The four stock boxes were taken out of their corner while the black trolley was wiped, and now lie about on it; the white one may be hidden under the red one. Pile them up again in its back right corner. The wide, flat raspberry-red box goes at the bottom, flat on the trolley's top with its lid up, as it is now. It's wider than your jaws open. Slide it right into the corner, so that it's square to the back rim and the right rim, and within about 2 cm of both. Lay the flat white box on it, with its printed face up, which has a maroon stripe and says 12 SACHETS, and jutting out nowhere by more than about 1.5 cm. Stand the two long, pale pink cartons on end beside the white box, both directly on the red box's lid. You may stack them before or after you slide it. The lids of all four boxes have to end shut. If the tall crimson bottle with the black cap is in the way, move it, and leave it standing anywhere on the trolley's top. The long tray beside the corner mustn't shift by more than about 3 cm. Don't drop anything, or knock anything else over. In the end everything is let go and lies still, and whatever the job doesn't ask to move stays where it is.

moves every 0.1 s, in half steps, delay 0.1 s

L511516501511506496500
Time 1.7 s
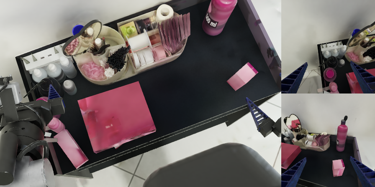C577 R574727304444527578582503558104e630665197 L434728303486559579598499518104e458723196

L522532500523510494500
L530552488527520496494e491484377
L541552485532532498494e450464367
L534538468522546514491
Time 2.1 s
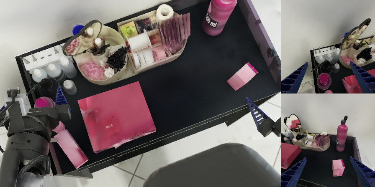C577 R574727304444527578582503558104e630665197 L440732304499542591600495504100e457721184

L528520458513554527494
L521496454502560546492
L515494447487560556494
L518490451478558561492
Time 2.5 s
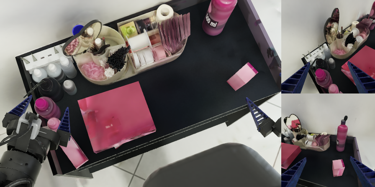C577 R574727304444527578582503558104e630665197 L446735296526540588591519464090e433705170

L514496455471554562495
L515516461464546558494
L517536466459542555500
L525562472455536545495
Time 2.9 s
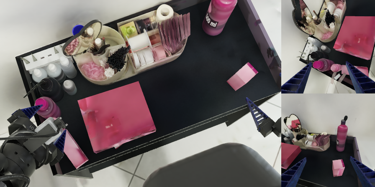C577 R574727304444527578582503558104e630665197 L449738286531572562559537428081e414691180

L526582480453530539500
L530604486453522530500
L531612491456516525500
L528612494461508519500
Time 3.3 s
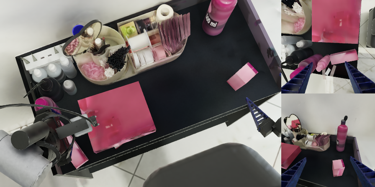C577 R574727304444527578582503558104e630665197 L454756282518594529535522409078e413693204

L526606497466504514500
L517580497475500510500
L510554498484500505500
L503524499494500504500
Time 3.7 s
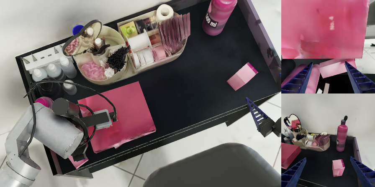C577 R574727304444527578582503558104e630665197 L458774281510599509531505405078e422701219

L501508498
hold
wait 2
L512502504500500496500
L523504507502500492500
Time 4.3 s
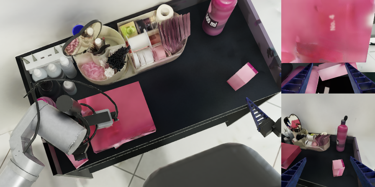C577 R574727304444527578582503558104e630665197 L459776281509599507531504405078e424701220

L527504509502498492500
L526502506
L529502508
L532500512
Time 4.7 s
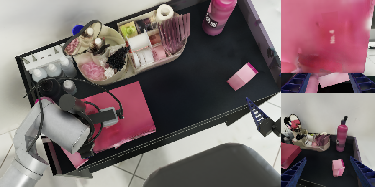C577 R574727304444527578582503558104e630665197 L464777283513599508532503405078e427703222

L538500513501500498500
L540500514
L538500513501498498500
L540500514
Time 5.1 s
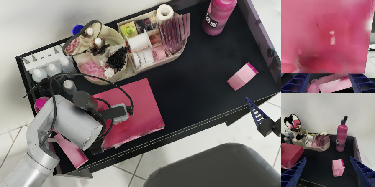C577 R574727304444527578582503558104e630665197 L471777285513599508532504405078e430705225

L540500514
L541500512
L538500513500498500500
L538500513
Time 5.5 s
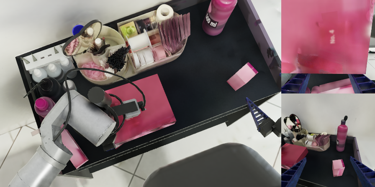C577 R574727304444527578582503558104e630665197 L478777288513599509533504406078e435706229

L538500513
L537500512500498500500
L538500513
L538500513e520492526
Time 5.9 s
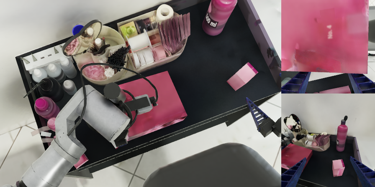C577 R574727304444527578582503558104e630665197 L486777290513599509535504406078e441707233

L538500513e520490528
L538500514
L539500515500500496500
L538500514
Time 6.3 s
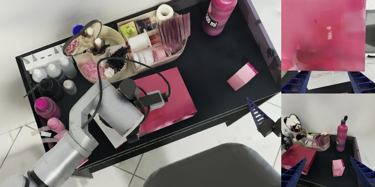C577 R574727304444527578582503558104e630665197 L493777293514599509535504406078e445706238

L536500514502500496500
L539498515
L539500515502500496500
L539498515503500495500e514488521
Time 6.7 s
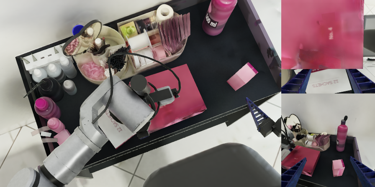C577 R574727304444527578582503558104e630665197 L501777295516598510535504406078e450706241

L536500514e510486521
L531500514502502496500
L529500510
L525500508
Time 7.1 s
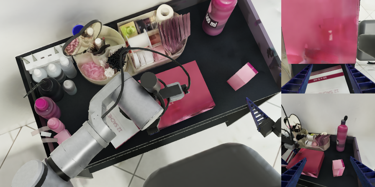C577 R574727304444527578582503558104e630665197 L507777298519598511535504406078e453704244

L515500505
L505500503e495492506
Le491494504
hold
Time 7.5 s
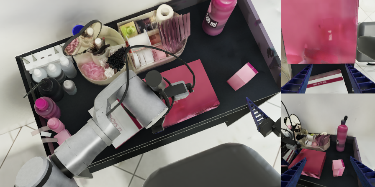C577 R574727304444527578582503558104e630665197 L510777299519597511535503406078e455703245

hold
hold
L483492494
L468482488
R479512501493494501500 L448474478504484502500
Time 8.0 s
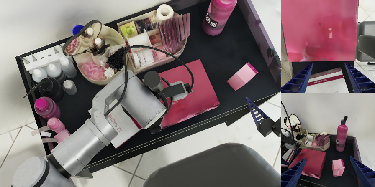C577 R574727304444527578582503558104e630665198 L508776298519598511534504406078e452703244

R458522503484490501500 L437470473507470504500
R422534503474482503500 L419470457512456506492
R395542503465478503500 L407468449517442506492
R380542498464476500500 L405474439517440502490
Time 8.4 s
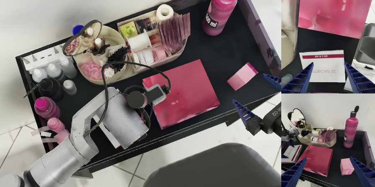C577 R560734305436540566576515564104e637666216 L489769291508597524563514424071e439705232

R376538493465476498500 L409476436517440497494
R373536490467478495500 L405480432517440493491
R372532487471478492500 L405482432516440490494e437488385
R372528482474482489500 L404482433512440486492e441474385
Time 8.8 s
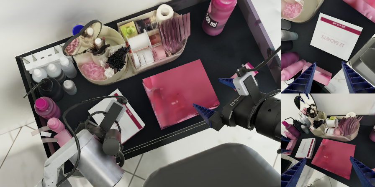C577 R538742303430554547568528568104e639671245 L472766280499593536588518456061e428707213

R374530483476484486500 L404476438511440483495
R370530482476486486500 L405474445508440479500
R374532483479490483500 L411472450505444478500
R379540482483498480500 L433476468504458484500
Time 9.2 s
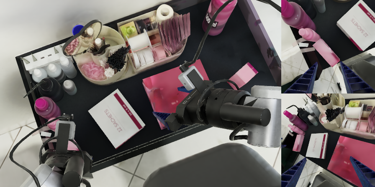C577 R510750299435571527565535568104e618689271 L450760267494591540600505504055e418699190

R382548481487502478500 L454480481501472489500
R397562482492508476500 L480490490501488494500
R412572487499514475500 L492496498
R445566488502514479500
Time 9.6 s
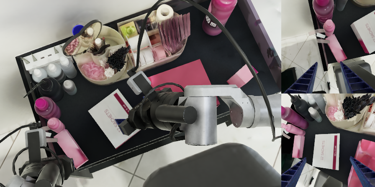C577 R489762296449582526575527561104e591705279 L444758264493591540599500516055e415695183

R470550494503512486500
R491526500502508492500
R497508496
hold
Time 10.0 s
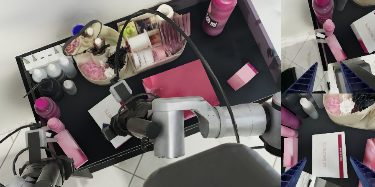C577 R485768295456585530579521557104e579709277 L444758264493591540599500516055e415695183

hold
hold
R498518499
R496536498
R497550496
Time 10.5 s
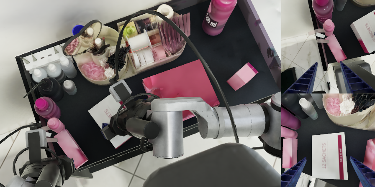C577 R485770295456585530579521557104e578710277 L444758264493591540599500516055e415695183

R498552495
R494540490
R488526487
R484516487504498496500
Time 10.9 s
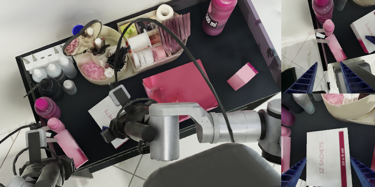C577 R483779294456585530579521557104e576712273 L444758264493591540599500516055e415695183

R488514489507498490500
R489512490510500485500
R494512495511500483500
R499514497508498488500
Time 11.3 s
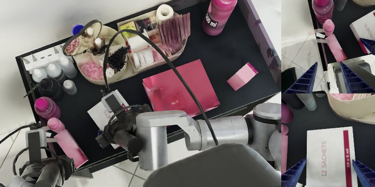C577 R481781293463586535581511558104e570713272 L444758264493591540599500516055e415695183

R505514503506500492500
R507512504505500494500e489492512
R505512503503500495500e490490515
R506506505502498496483
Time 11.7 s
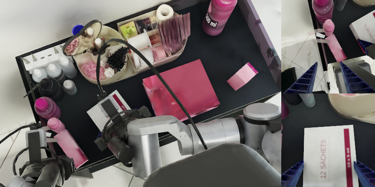C577 R482784293468586539581503559104e566713272 L444758264493591540599500516055e415695183

R503504504501500498483
R502502501501500498487
R502502501500500500487
R502502501500500500487
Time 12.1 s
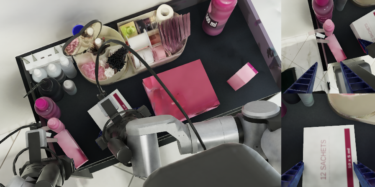C577 R482784293469587539581503559101e566712273 L444758264493591540599500516055e415695183

R502482501
R502462501
R502440505
R506432510502502501490
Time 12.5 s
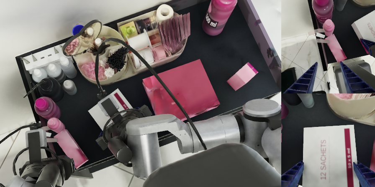C577 R483780293469587539581502559101e567711274 L444758264493591540599500516055e415695183

R530438520501506503490
R552446526501508503490
R577462534500512500490
R582470533499510502490
